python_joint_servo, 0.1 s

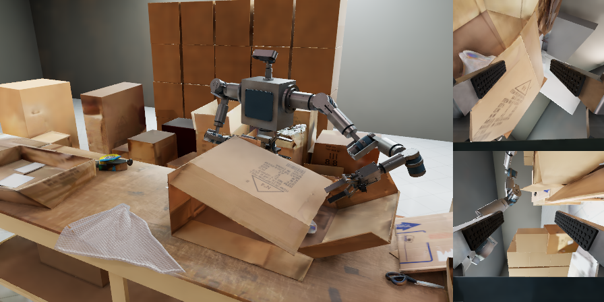R joints 118 -95 -144 -85 91 44 24, 158 285 227, -14 99 -4, 1 -3 -100, 92. L joints -117 -33 75 -39 80 -90 150, 553 691 240, 66 -59 -46, 62 8 78, 81. Camera 1701 1195 862, -70 -63 -34, -67 74 0
right.servo_j([2.063, -1.660, -2.515, -1.480, 1.589, 0.768, 0.419])
right.gripper.move(0.092)
left.servo_j([-2.049, -0.578, 1.310, -0.683, 1.405, -1.570, 2.624])
left.gripper.move(0.081)

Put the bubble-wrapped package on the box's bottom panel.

right.servo_j([2.058, -1.665, -2.519, -1.479, 1.588, 0.765, 0.417])
right.gripper.move(0.093)
left.servo_j([-2.055, -0.573, 1.315, -0.689, 1.408, -1.569, 2.613])
